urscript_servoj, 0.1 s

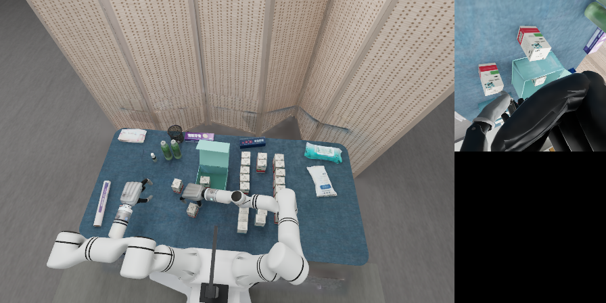R joints 68 -110 38 -73 150 0 99, 292 161 120, -47 16 -87, 26 97 4, 56, tips -23 90 129, -32 141 135, -30 88 80, -45 93 66, -61 88 57. L joints -1 -67 -4 -96 92 83 1, 314 353 214, 40 -59 -70, 90 11 43, 49, tips -5 85 132, 11 131 144, 18 90 83, 33 90 74, 51 91 69. Camera -86 -44 1317, 50 4 -86, 7 -100 0
servoj([1.1880, -1.9221, 0.6629, -1.2694, 2.6241, -0.0010, 1.7247]) # right
rq_move(115) # right
set_thumb([-0.023, 0.090, 0.129]) # right
set_index([-0.032, 0.141, 0.135]) # right
set_middle([-0.030, 0.088, 0.080]) # right
set_ring([-0.045, 0.093, 0.066]) # right
set_little([-0.061, 0.088, 0.057]) # right
servoj([-0.0197, -1.1692, -0.0703, -1.6785, 1.6006, 1.4500, 0.0258]) # left
rq_move(137) # left
set_thumb([-0.005, 0.085, 0.132]) # left
set_index([0.011, 0.131, 0.144]) # left
set_middle([0.018, 0.090, 0.083]) # left
set_ring([0.033, 0.090, 0.074]) # left
set_little([0.051, 0.091, 0.069]) # left

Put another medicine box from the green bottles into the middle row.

servoj([1.1712, -1.9521, 0.6806, -1.2370, 2.6050, 0.0207, 1.7020]) # right
rq_move(103) # right
servoj([-0.0193, -1.1671, -0.0713, -1.6774, 1.6003, 1.4481, 0.0250]) # left
rq_move(119) # left
set_thumb([-0.005, 0.086, 0.132]) # left
set_index([0.011, 0.130, 0.144]) # left
